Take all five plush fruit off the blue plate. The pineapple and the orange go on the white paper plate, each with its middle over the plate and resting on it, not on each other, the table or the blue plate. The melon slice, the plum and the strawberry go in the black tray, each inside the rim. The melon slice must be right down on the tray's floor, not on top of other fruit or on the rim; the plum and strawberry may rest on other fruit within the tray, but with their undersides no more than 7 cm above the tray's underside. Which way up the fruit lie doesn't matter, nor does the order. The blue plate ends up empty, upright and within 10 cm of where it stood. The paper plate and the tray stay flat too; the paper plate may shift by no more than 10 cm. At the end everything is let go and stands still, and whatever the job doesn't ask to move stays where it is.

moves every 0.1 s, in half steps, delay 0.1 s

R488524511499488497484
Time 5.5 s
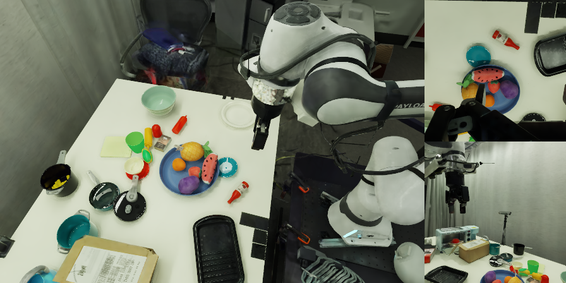C554 R531641357497600505480504402088e650580327

R474550521496476492484
R468562530495470490488
R459576537494464492500
R454580540495458496500
R452580539494454498500
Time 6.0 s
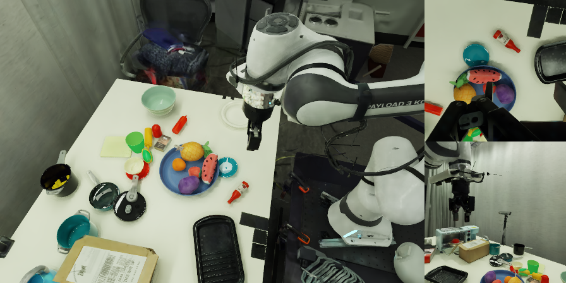C554 R527650360500600503493503400072e644578329

R455580538496452499500
R455578538496450499500
R455580538496448501500
R455580538494446500500
R455580538494446498500
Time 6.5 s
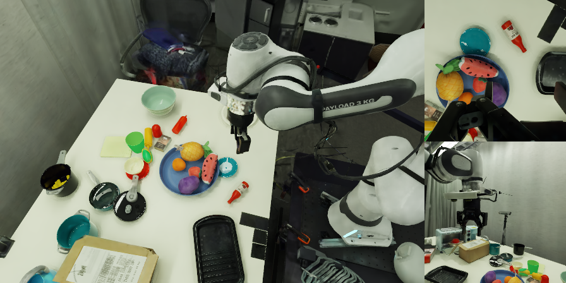C554 R519665367501600500522499402073e633577335

R453580538494446498500
R449578536494446498500
R445576535492446500500
R442572537492446500500
R440574538492448498500
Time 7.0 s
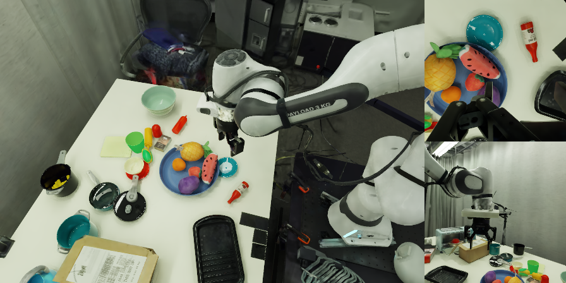C554 R514681374504600498552496415073e620577339

R440574538492448498500
R439576535492448498500
R439578535492448498500
R441580536492450498500
R442582537492452498500
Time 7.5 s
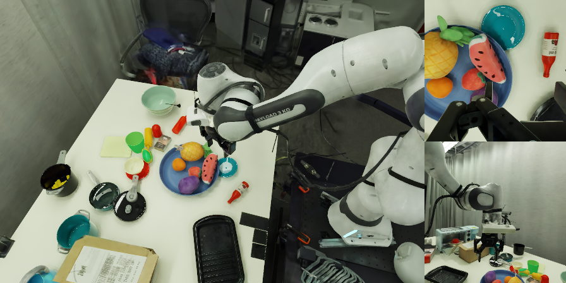C554 R506696381508600497576492436073e604580343

R449582536494454498500
R453576536494460498500
R461560530496468499500
R468550523496474501500
R472540516496480501500
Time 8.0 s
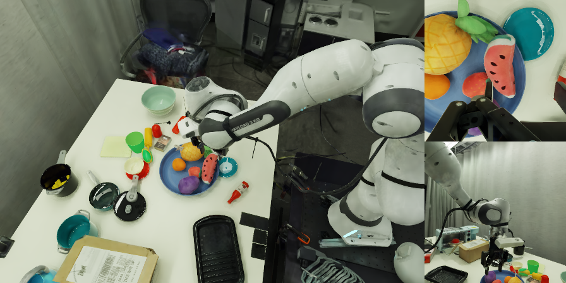C554 R501711385512599497590488457073e590587346

R475532513495482503500
R478526510495486503500
R479522508495488503500
R480514504495492503500
R482514503497494503500
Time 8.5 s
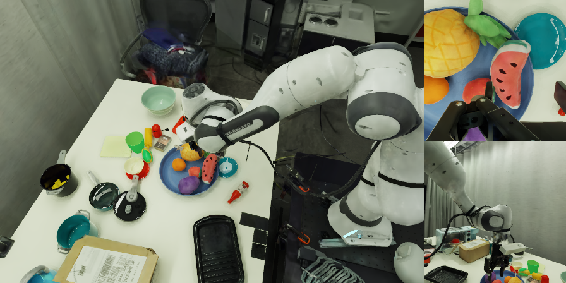C554 R500717387514599498593487466073e585590348

R482514503496496505500
R484514503496498505500
R487516502
R489512501
R487506500
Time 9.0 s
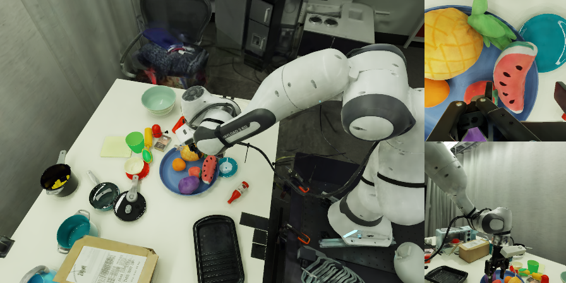C554 R499720388513599498593487467073e583591348

R487502500
R487498500495498503500
R487496500495498503500
R487496500
R489498501
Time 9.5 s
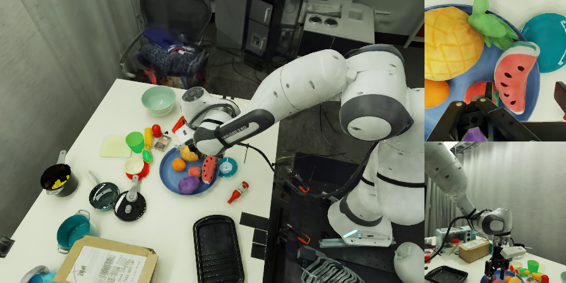C554 R498721388513599498594487467073e582591348

R494498500
hold
hold
hold
R503500499
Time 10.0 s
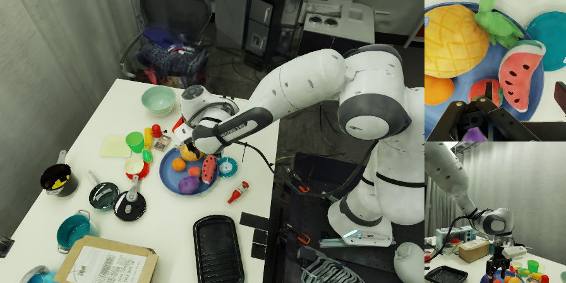C554 R497721388512599496594488468073e582592349

R504498499
R504498499
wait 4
R501516503
R503534503
R505552504
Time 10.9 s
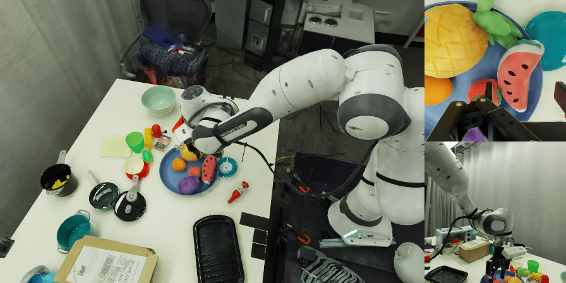C554 R498721388513599496594487468073e581592349

R505568504
R501568503
R502562501
R501544498
R499528497
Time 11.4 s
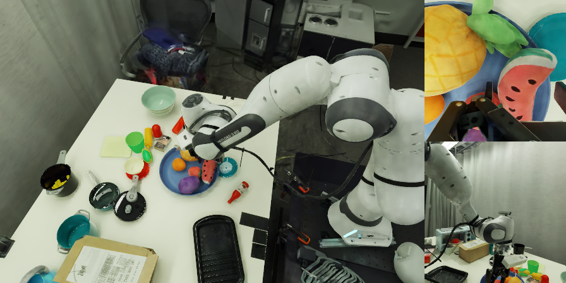C554 R499731388514599496593485468073e577595351

R499516497502500507500
R499512497502500507500
R501510498
R503510497
R503510497
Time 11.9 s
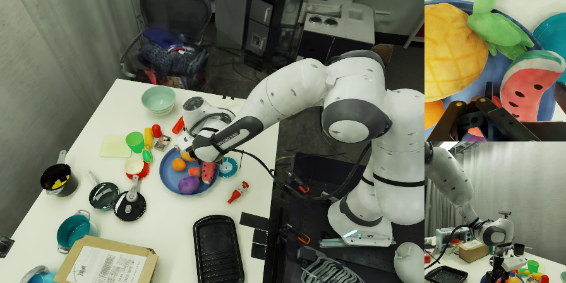C554 R499733388514599496593486467073e576597351

R503510497
R503510497
R503510499
R503508497501498503460
R503504499499500502460
R501500498500500500460
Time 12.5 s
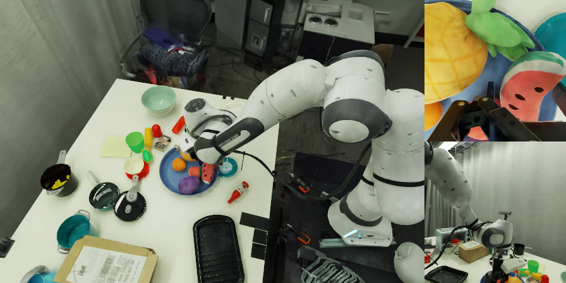C554 R499735388512599496594487468064e576597351

R500498500500500500460
R500498500500500500460
R500498500500500500460
R500498500500500500460
R500498500500500500460
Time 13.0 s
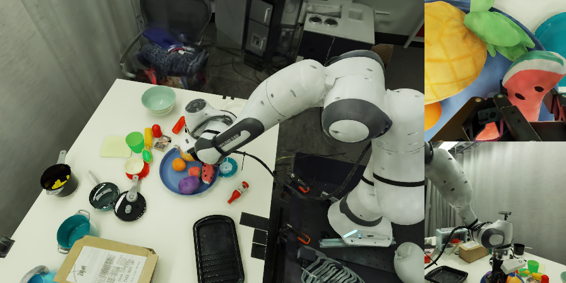C554 R499735388512599496594487468044e576596351

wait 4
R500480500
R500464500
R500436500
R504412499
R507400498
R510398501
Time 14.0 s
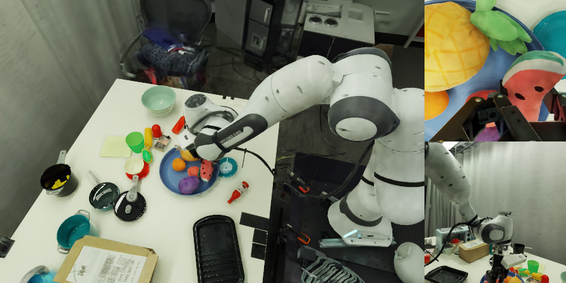C554 R498728388510599496594489468044e579594350

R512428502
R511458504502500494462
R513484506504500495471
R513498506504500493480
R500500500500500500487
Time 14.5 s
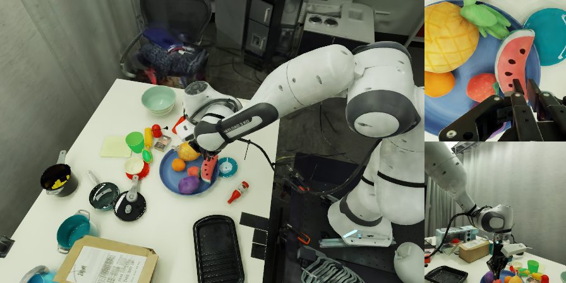C554 R497717387509599495594490468008e585590349

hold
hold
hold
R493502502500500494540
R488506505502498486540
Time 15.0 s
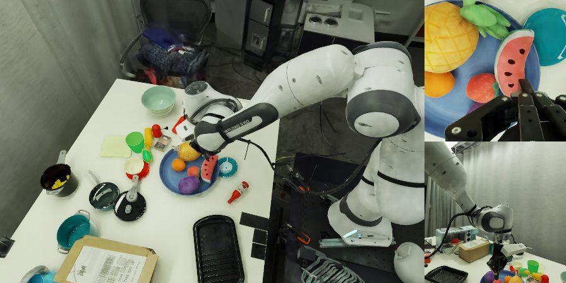C554 R497717387509599495594490468002e585590349

R481512507500498481540
R473520513499498477540
R471532514497500476540
R472542516499500477531
R481554515501502484522
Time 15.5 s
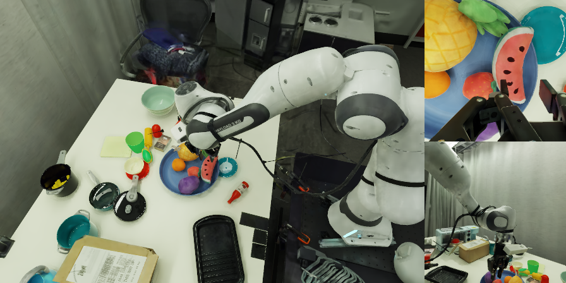C554 R496718386518598492593481470046e580593350

R488562511502502488512
R498564508503502490500
R500558506504502495500
R496550507
R496542507
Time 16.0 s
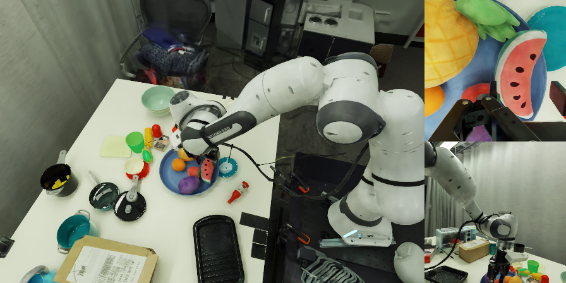C554 R497728386524597491592475470064e574599352

R498538508
R498534506
R499530504
R501528504
R501526503
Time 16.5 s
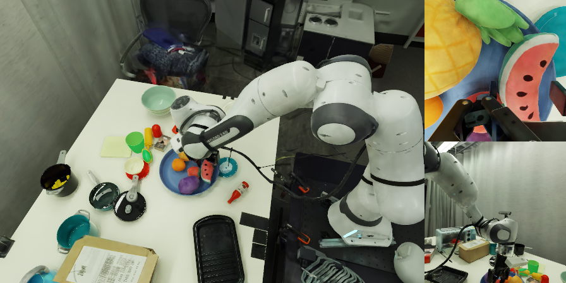C554 R497733387524597491592475470064e572601353

R501522504
R499520504
R499518504
R499516504
R499516504
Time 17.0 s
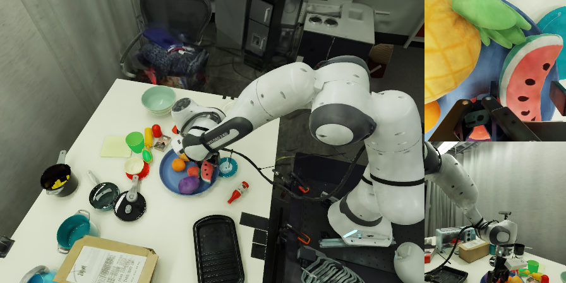C554 R498735386524597491592475470064e571601353

R499514504
R497514503503502499460
R497512503503502499460
R496512505503502499460
R496510505504502499460
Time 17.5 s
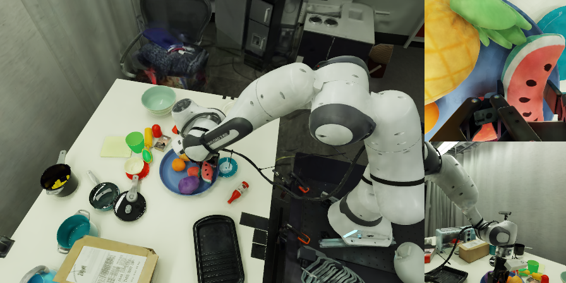C554 R498736386524597491592475470046e571602353

R496508505504502499460
R496508505503502499460
R497506503503500499460
R499504504
R499504504
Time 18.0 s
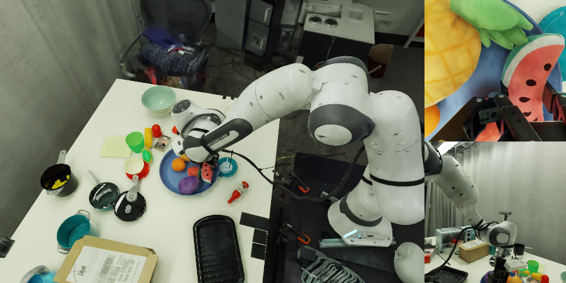C554 R498736386524597492592475469042e571602353

R499504504
R499504504
R499504504
R499504504
R499504502
R499504502
R499504502
R499504502
R499504502
R499504502
R499488502
R499474502
R499444502
R502418501
R505394497
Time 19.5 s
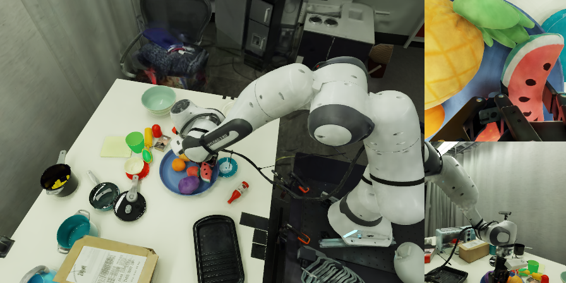C554 R496735387524597493592476469042e571602353

R510380495
R514400494
R518428491
R519456491
R519472491
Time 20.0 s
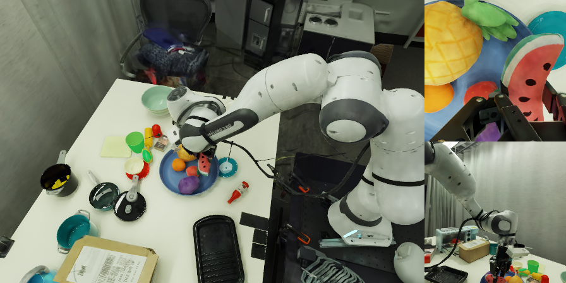C554 R495723388523597494592476469042e575598352

R520478489
R519478491
R515478492
R513480493
R510486495
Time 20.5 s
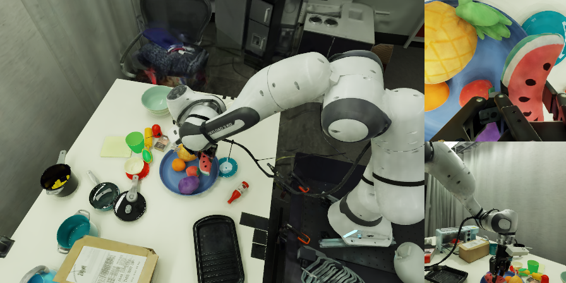C554 R496721388524597493592475469042e576597352

R508494496
R505500497
R503504499
R498504499
R496504501
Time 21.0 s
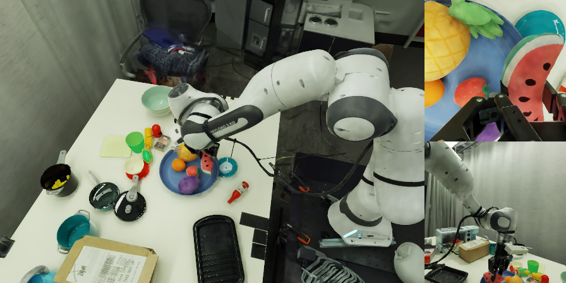C554 R498719387525597493592474469042e578595351

R495502503
R495502503
R494502500
R494502500
R494502500
R494502500
R494502500
R494502500
R496502499
R496502499
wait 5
R498492479499498502490
R499482456
R501470429501492504490
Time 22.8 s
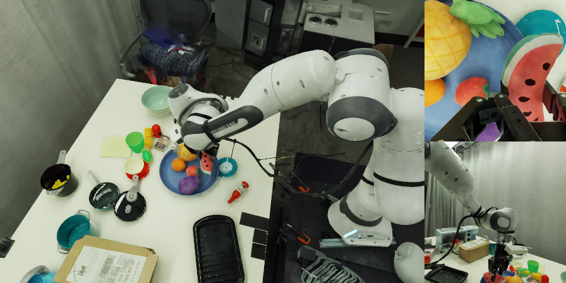C554 R497719386524597493592475470042e578595350

R507460412500490506490
R515454400501488509490
R520452395503488509490
R526458395503488511490
R528464398505486512490
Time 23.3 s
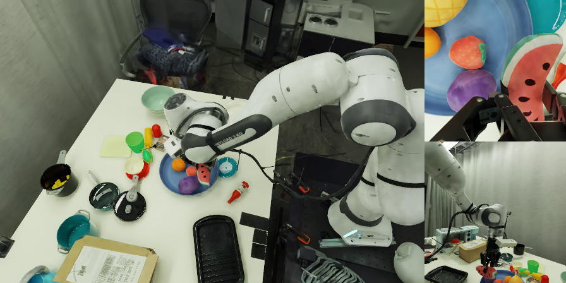C554 R494714371521598495595479478042e582591345

R531468401505486510490
R530474403505486510490
R530480405505486510490
R529484406507486511490
R529490406507484511490
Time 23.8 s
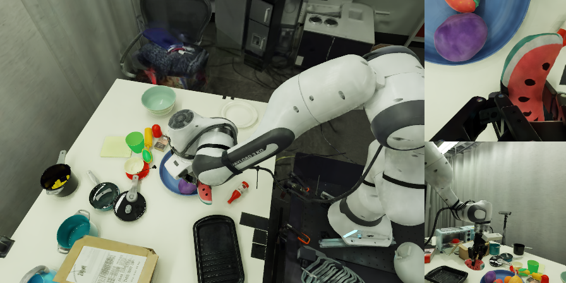C554 R495711352515599496598485489042e589586340

R529494408507484511490
R526496410507484511490
R526504412507486511490
R525512413507486513490
R524520417507486513490
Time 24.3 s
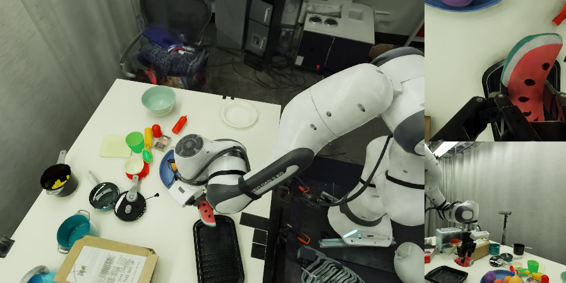C554 R496712333509600498600491500042e592584336

R523532426505486510490
R523544432505486510490
R519560447505486510490
R514570461506488508490
R512562474505492506490
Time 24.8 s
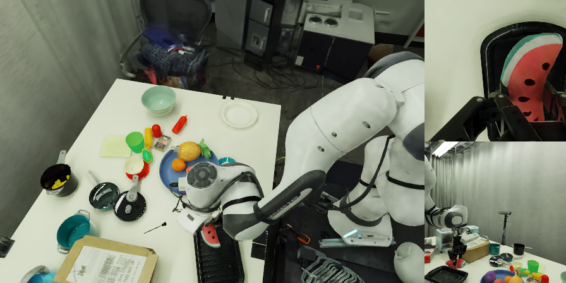C554 R498719319502600499599498510042e592585333

R509558486503496503490
R505548491
R504542495
R506536495
R506526495
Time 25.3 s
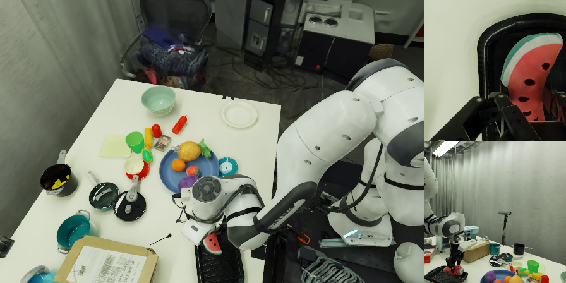C554 R499730317501600499599499513042e586588332

R505522497
R505518497
R505518497
R505520497
R505516497
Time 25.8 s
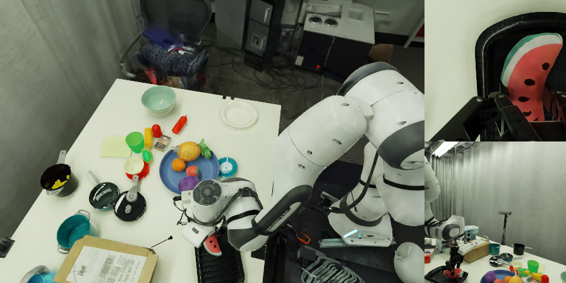C554 R499734316501600499599500514042e583589332

R505512497
R503508499
R503504499
R503504499
R503502499504502501521
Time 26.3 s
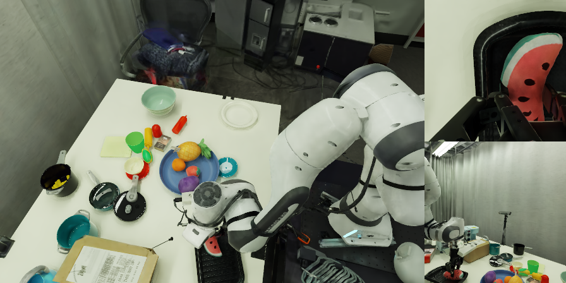C554 R499736316501600499599499514042e582590332

R503502499504502501521
R503502499504502501521
R503500499504502501513
R503500497
R503500497
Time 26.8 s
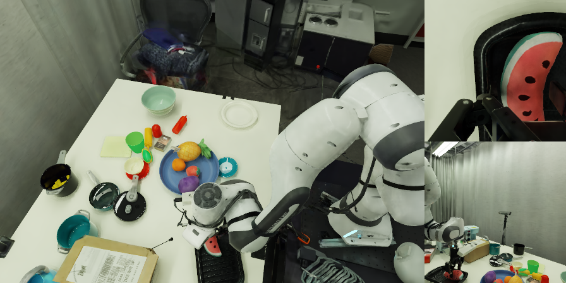C554 R499736317500600500599500513062e582590332

R504500495
R505500497
R504500499
hold
hold
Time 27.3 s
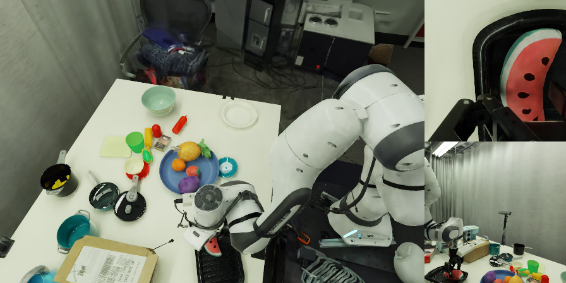C554 R499736316500600501599500513062e582590332

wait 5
R499474502
R499452502
R498426508
R500406513499504497500
R497402529500514494526
R492404537499524491526
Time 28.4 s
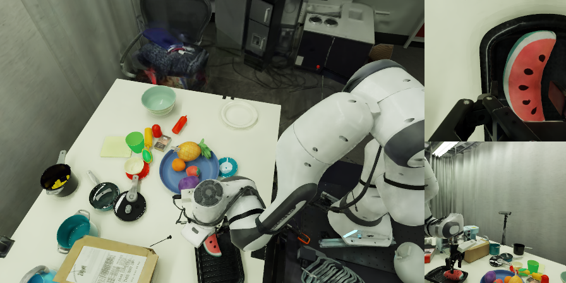C554 R498729317499600502599501512064e586588332

R484418550497532489523
R476432557495536488513
R469450566494540486500
R465462571494542486500
R461474572494544486500
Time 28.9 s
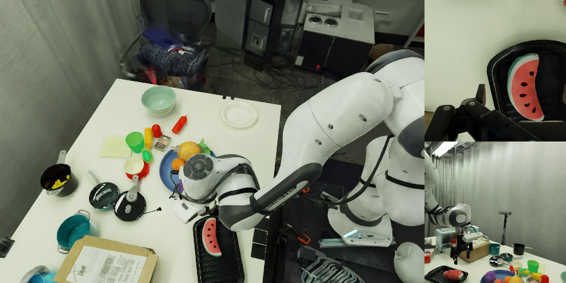C554 R495715329503600502600497492088e592585335

R457486570492544485500
R451496569490544484500
R449504570490544484500
R447508569490544486500
R445510569490544486500
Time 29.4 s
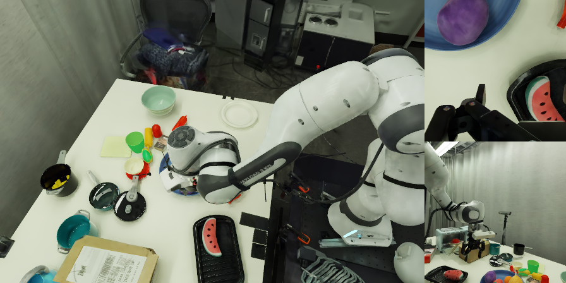C554 R489712345509600499594491466088e588587339

R445512569488544486500
R445512569488544486500
R446518565487542488500
R450522558488536490500
R456524547488530490500
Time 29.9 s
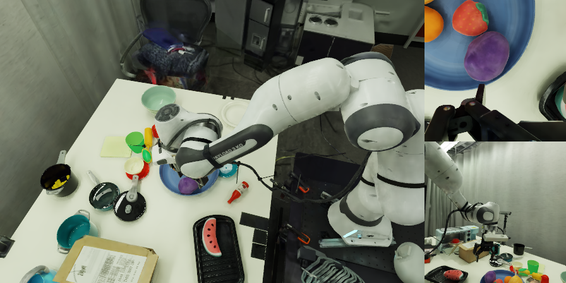C554 R483713360513599493581485443088e579593344

R460524534488524492500
R465518525490520493500
R471520514490516493500
R477520505491512495500
R480520498491510495500
